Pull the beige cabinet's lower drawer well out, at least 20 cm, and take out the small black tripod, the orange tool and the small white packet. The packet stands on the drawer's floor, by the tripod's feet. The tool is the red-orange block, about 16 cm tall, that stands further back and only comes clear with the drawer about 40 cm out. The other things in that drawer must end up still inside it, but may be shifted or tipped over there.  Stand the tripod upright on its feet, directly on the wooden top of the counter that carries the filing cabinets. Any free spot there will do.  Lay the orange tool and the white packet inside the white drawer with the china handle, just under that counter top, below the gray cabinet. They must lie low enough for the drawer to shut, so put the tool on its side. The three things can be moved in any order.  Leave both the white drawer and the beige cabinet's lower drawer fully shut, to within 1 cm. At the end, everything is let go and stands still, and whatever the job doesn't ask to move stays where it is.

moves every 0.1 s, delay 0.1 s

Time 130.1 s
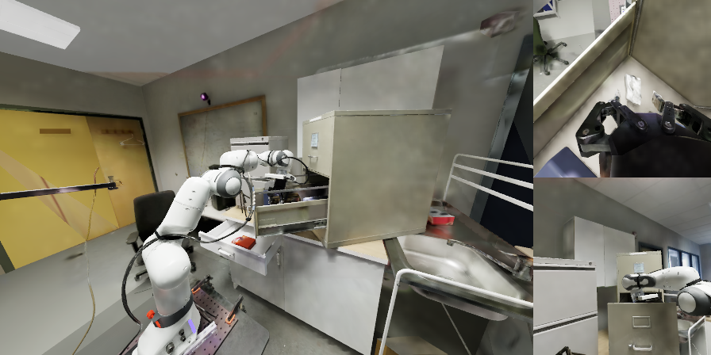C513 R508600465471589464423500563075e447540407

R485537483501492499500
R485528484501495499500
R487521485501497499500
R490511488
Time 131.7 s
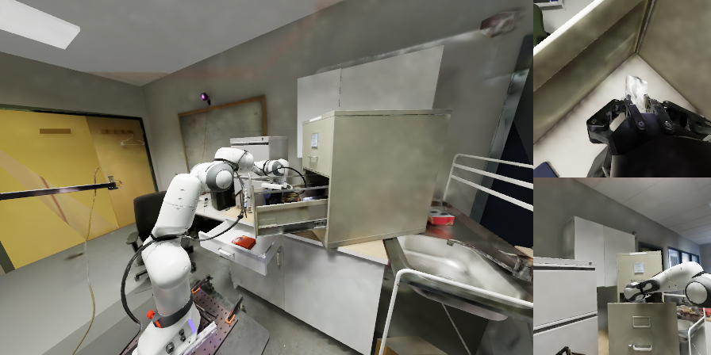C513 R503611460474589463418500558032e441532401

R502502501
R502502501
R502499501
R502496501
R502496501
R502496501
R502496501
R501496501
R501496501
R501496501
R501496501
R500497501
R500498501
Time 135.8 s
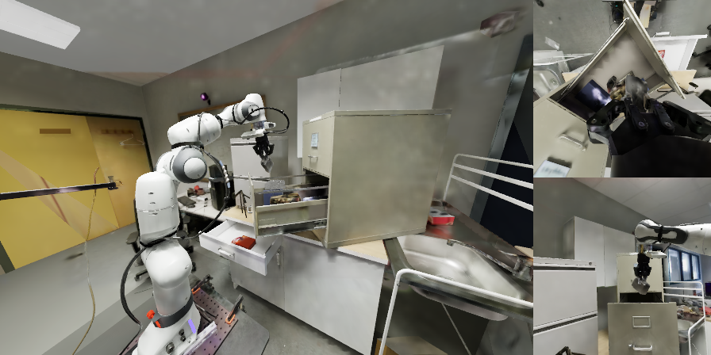C513 R496527474515598515415505553032e422517383

R421498542507494501490
R419502541506494502490
R418503540506494502490
R418503538506494502490
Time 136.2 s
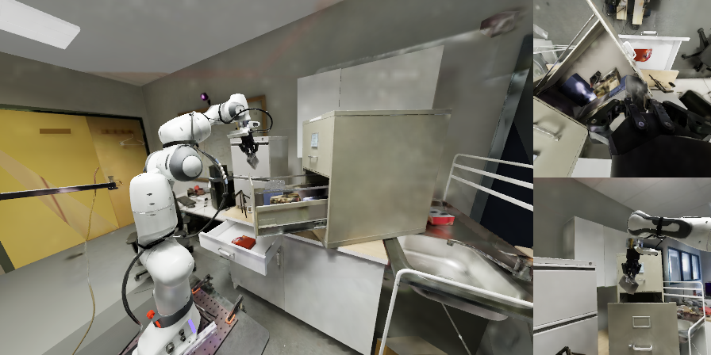C513 R469525488513597520411502545032e416516382

R419502538506494502490
R419502538505495502490
R420502538505495502490
R421502540505495502490
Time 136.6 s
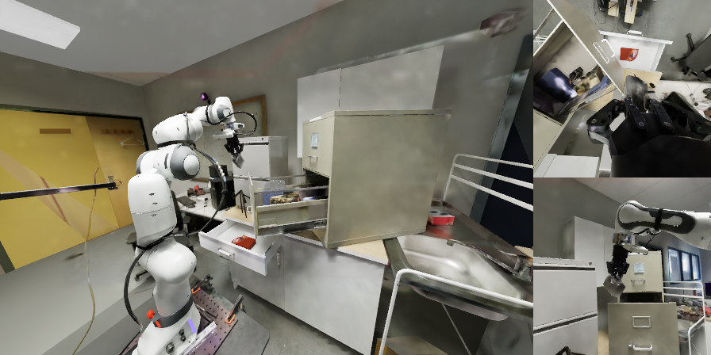C513 R447524498510597523408500539032e412516383

R428508540504494501490
R434513541502494501490
R443522538500495501490
R449528537498495502490
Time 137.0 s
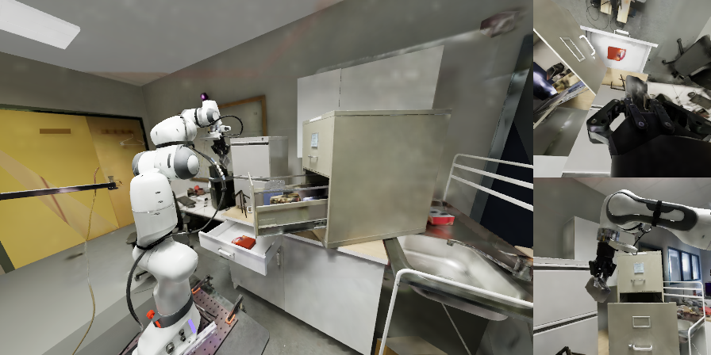C513 R421528507506597524405499531032e409517387

R458539532496495502490
R464547528494495503490
R473559523491495502490
R480569517489495502490
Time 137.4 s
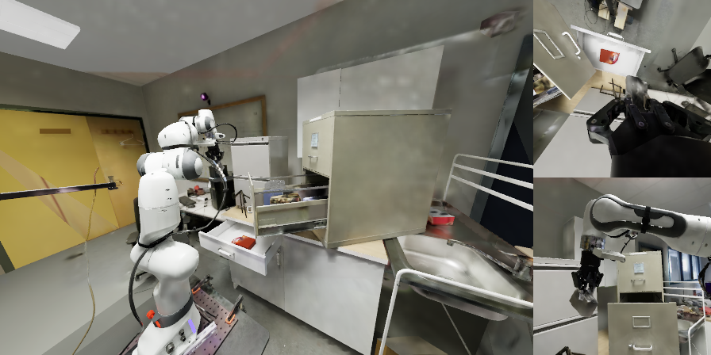C513 R410538513503598518403499525032e409519393

R486580511486495502490
R490587506485494502490
R492590504484493501490
R493591502484492501490
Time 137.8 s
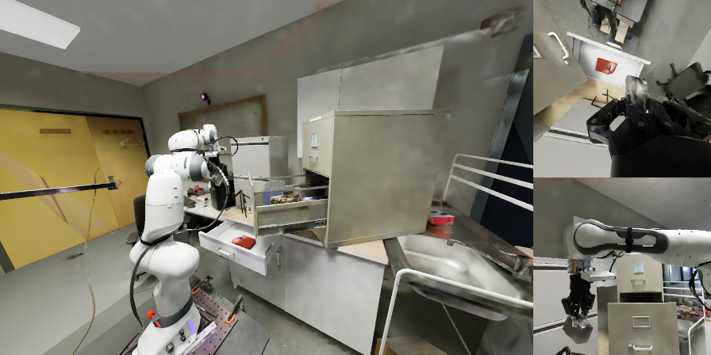C513 R406565516500600499402500519032e410523401

R493591502484492501490
R492591502484492502490
R492591502484492502490
R492591502483492502490
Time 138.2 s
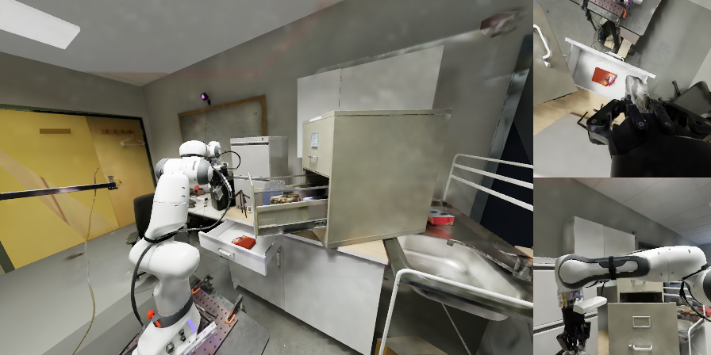C513 R404592516499598480401501512032e412530411

R492591501483492502490
R492590500483493502490
R493588501485493502490
R495586503486494502490
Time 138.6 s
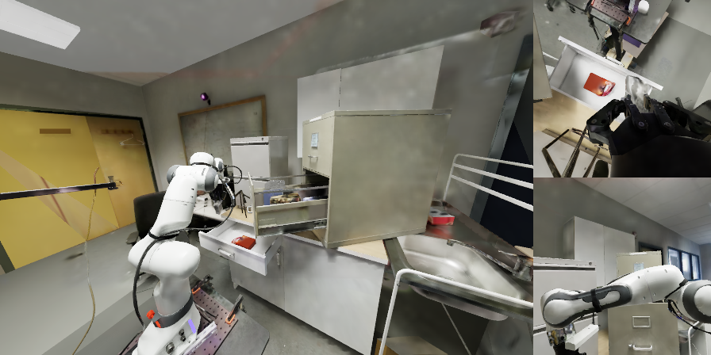C513 R402620514500593463400502505032e414540423

R497586504490496502490
R498586505493497501490
R499587506497498501490
R499587508
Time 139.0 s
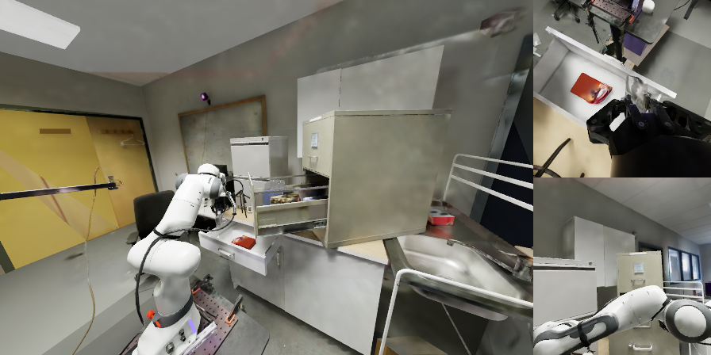C513 R401647514500588453400501502032e414553432

R499588507
R499588505
R499570504
R499552503
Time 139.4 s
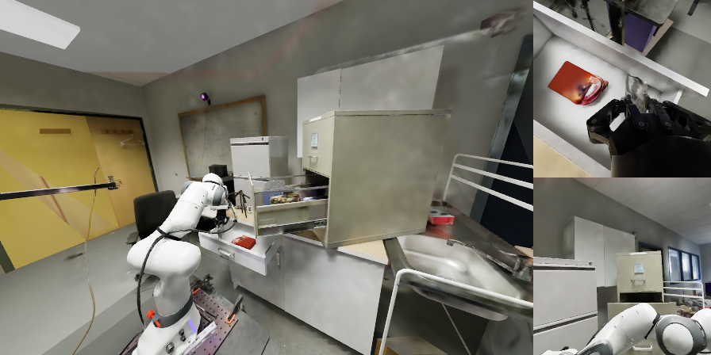C513 R401673514500588452400500501032e415564438

R499532504
R499520506503500500490
R499510507503500500490
R499506507503500500490
